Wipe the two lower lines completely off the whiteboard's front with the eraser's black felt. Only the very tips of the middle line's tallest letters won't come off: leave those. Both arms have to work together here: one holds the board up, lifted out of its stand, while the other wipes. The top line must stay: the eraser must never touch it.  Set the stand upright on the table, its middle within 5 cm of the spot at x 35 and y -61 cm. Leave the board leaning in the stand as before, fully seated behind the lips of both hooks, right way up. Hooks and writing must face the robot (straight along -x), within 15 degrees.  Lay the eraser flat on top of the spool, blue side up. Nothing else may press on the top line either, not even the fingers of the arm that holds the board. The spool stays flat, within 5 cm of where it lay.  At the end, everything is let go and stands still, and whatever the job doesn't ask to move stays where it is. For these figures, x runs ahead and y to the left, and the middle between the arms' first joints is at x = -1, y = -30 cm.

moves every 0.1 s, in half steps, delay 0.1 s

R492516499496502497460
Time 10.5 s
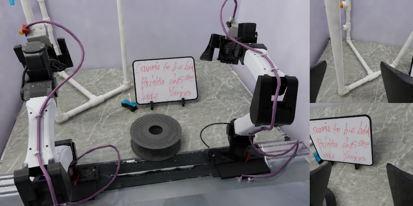C538 R559626491458535584590530532097 L411601447473492596596490526096

R484534498493502493460
R468574495486506486460
R452602493481508479481
R446622494479512475486
R451624501480518473494
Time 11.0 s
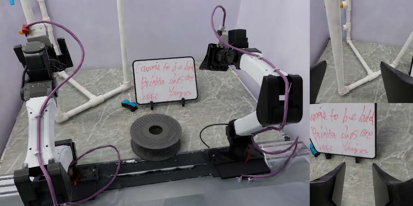C538 R552638488459546579591526532044 L411601447473492596596490526096

R458620508484522471500
R460614514486524472500
R459606516490524472500
R459600516492526475500
R465582517497524479500
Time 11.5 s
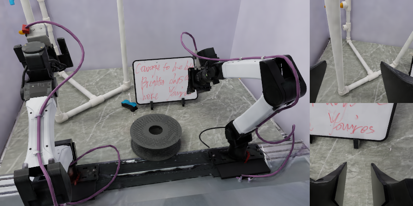C538 R540666484473568568596511526041 L411601447473492596596490526096

R469566518498522486500
R481538519503520490500
R485520520507516495500
R489498521510512499500
R491486521512510504500
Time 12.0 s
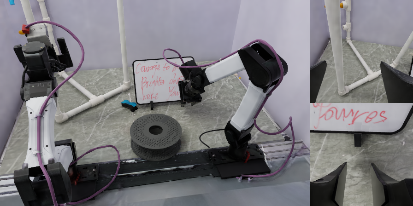C538 R536681483487575565598501519041 L411601447473492596596490526096

R493482519510508503500
R493484517510506503500
R494484515508506503500
R494484515508504501500
R494486513506504501500
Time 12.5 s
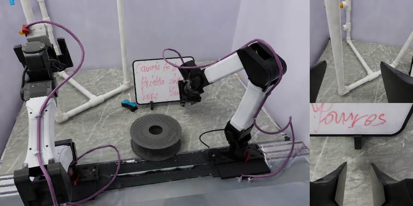C538 R536680485488574566599501516041 L411601447473492596596490526096

R492488511506502501500
R493490509
R493490507
R495494505
R498496502
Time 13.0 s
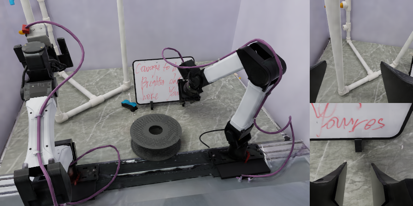C538 R535679486488572569599501515041 L411601447473492596596490526096

hold
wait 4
R499508504
R500512512
R498524526
R497530538500498502500
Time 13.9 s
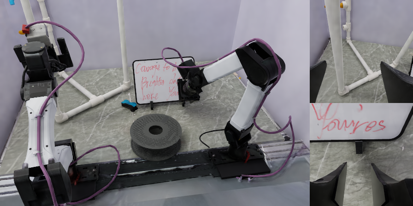C538 R535680486489572568599501515041 L411601447473492596596490526096

R492528541
R492524543503494505500
R487514534505494505500
R488506529505494505500
R489500519503494505487
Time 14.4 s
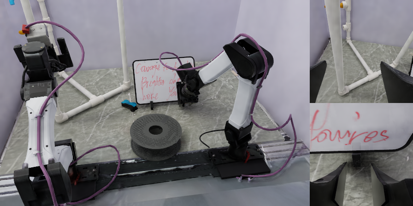C538 R534687492490573568599500514041 L411601447473492596596490526096

R492494513503494505487
R495494509502494502491
R497498508
R499498506
R499498506
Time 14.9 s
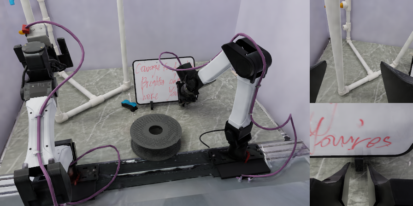C538 R534686493488572569599501516029 L411601447473492596596490526096

R498500502500498502472
R498500500500498502472
R498502500500500500481
R498502500500500500488
R498502500500500500488
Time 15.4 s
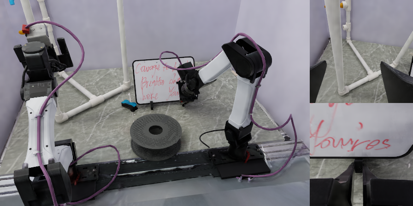C538 R534686494487572568599502517013 L411601447473492596596490526096

R500502500500500500488
R504500501
R506498501
R524496499
R542494500
R569494496
R594496491
R607496485503500496490
R605496485
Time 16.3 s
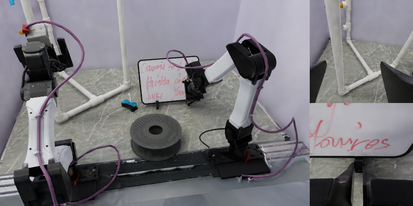C538 R542686495486572568598503517013 L411601447473492596596490526096

R597496484503496496490
R591496485503494496490
R589496485503492496490
R589496485503490496490
R587496482503490496490
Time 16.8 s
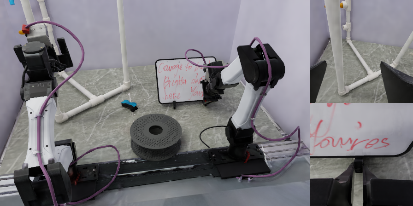C538 R562686494488572568599503515013 L411601447473492596596490526096

R585496482502490498490
R565500481502488498490
R545502482502488498490
R519504482502488498490
R505504482500490500490
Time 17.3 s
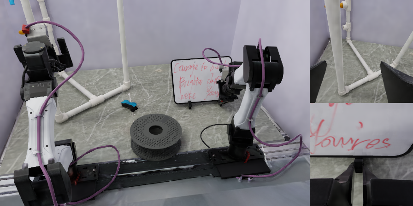C538 R579685494488572568599501515013 L411601447473492596596490526096

R498504484500492500490
R494504483500492500490
R492506485500492500532
R492506483500494500532
R492506483500494500529
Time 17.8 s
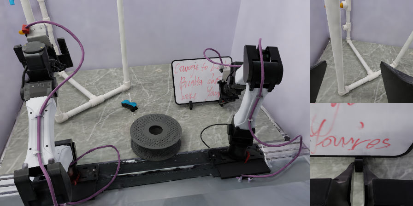C538 R579685494487571569598501518041 L411601447473492596596490526096

R494506485
R497502492
R499500496
R501502496
R502496488
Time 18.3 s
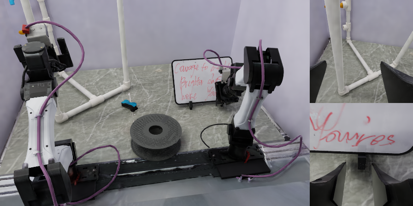C538 R578686492485571569598501520044 L411601447473492596596490526096

R503488482
R507470467
R507460451
R475458446492494501515
R439466447486486500515
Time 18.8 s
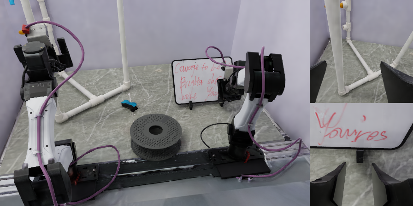C538 R580679490487568572598499519045 L411601447473492596596490526096

R393476456482478501511
R369474467480476499500
R365460482484480498500
R368450493488484496500
R373454498491488495500
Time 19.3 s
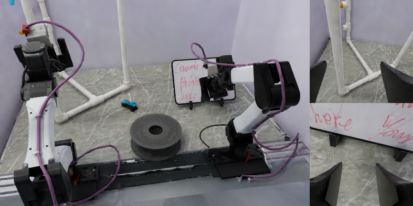C538 R556672482470571564591501541058 L411601447473492596596490526096

R375466500489490494500
R374480502489490492500
R374482508491490493500
R371490514493488493500
R366494517495488493500
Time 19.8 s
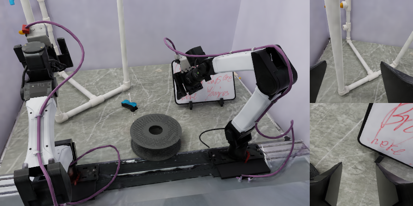C538 R528667481461575554582502558058 L411601447473492596596490526096

R364504521495486493500
R361510522497484493500
R359518526497482493500
R357524528499482496500
R357526528499482496500
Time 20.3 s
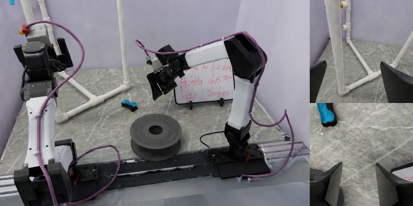C538 R498670484455578543570502571058 L411601447473492596596490526096

R359526524499480496500
R378520521500480498500
R397518515498482498500
R430516506499486496500
R451512503499490494500
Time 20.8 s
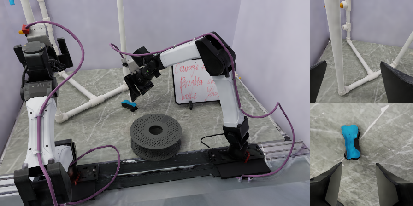C538 R476674489450578537562502579058 L411601447473492596596490526096

R472510498499494494500
R482508495499496494500
R489506494
R491508495
R490506497
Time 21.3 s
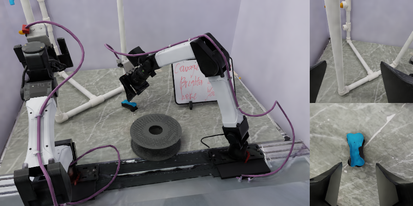C538 R474675489450579536560502580058 L411601447473492596596490526096

R490506497
R492506497
R496506497
hold
hold
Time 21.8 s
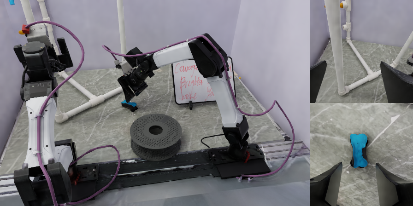C538 R472676488451580534559502581058 L411601447473492596596490526096

R501498504
R501498504
R501498504
R501498504
R501498504
R501498504
R501498504
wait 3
R497508504500504502500
R495518505500508502500
R491536507500510502500
R487554508500512502500
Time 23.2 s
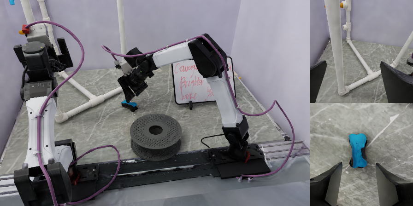C538 R472676488451580535560501580058 L411601447473492596596490526096

R487562506498510502500
R488564502498506502500
R490550497
R493540495
R497530492498504502490
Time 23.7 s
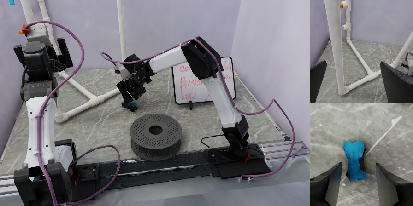C538 R470684491453580537562500578058 L411601447473492596596490526096

R502526488498504502490
R504524486496504499492
R504524484
R504522484
R504522484
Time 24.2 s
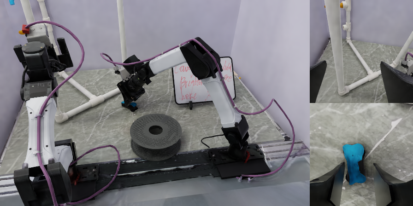C538 R469685492452579538563500578049 L411601447473492596596490526096

R504520486496502499460
R505516491496500499460
R503508496498500500462
R502506498498500500472
R502506498498500500472
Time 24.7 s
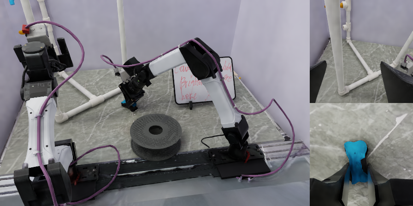C538 R470687490452579538563501577029 L411601447473492596596490526096

R502506498498500498472
R505494497 L517508509498506500460
R507482495 L534514515494512497460
R513454492 L572534533488524496460
R520424489500500500490 L598550547481532493482
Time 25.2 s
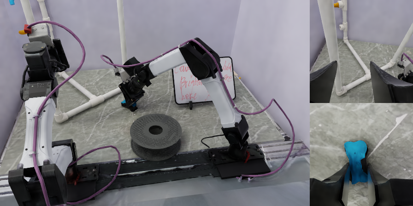C538 R470687490452579538563502577029 L416601449481492598598490518054

R550396489508504503490 L611566556475536492486
R576370493517508509490 L610572562475534494495
R601352502528512518490 L607566560477532493500
R611346514537516524490 L613554559483534490500
R615350529543518526490 L621540558486538486500
